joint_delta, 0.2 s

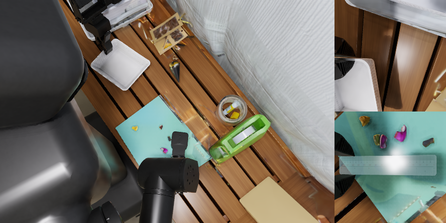R joints 2 -32 49 -111 12 83 27, 192 -197 27, 0 -2 -100, 82 -57 1, 30. L joints 1 64 -37 -87 115 48 24, 196 318 56, -7 -36 -93, 35 -88 32, 3. Camera 149 -207 1104, 12 20 -97, 87 -49 0

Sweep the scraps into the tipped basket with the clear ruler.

R486466529472501494519470 L527516509444500458520497
